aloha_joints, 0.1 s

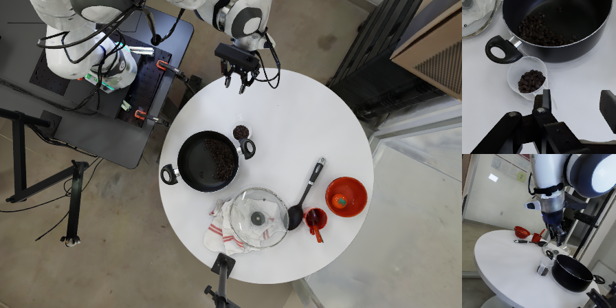R joints 18 19 10 -135 -49 121 -13, 424 83 252, 4 -67 -74, -98 11 -15, 50. Camera 517 -188 1333, -2 5 -100, 93 37 0
[0.315, 0.329, 0.177, -2.349, -0.858, 2.107, -0.231, 0.56]

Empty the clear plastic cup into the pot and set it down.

[0.401, 0.494, 0.165, -2.336, -1.148, 2.107, -0.204, 0.57]
